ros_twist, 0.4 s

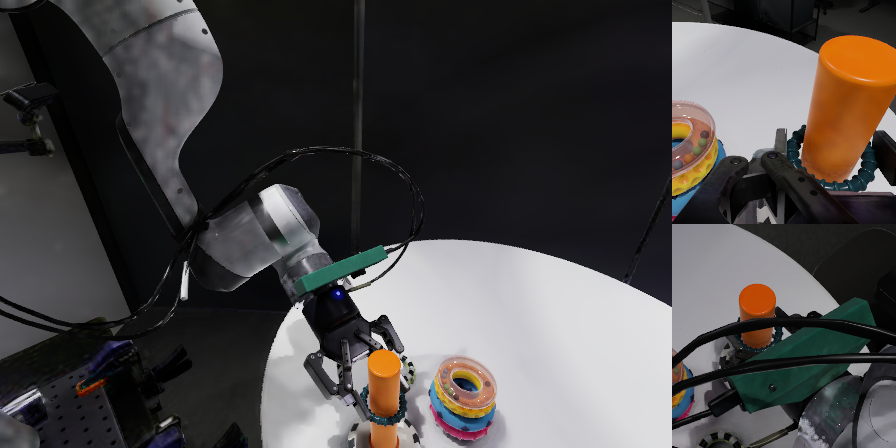R 428 -326 120, -14 -90 -42, -99 15 1, 64. Camera 196 -486 533, 60 65 -47, 73 -69 -1

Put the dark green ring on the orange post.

twist: {linear: {x: 0.004, y: -0.004, z: -0.157}, angular: {x: 0.00, y: 0.00, z: 0.00}}
gripper: {position: 0.046}
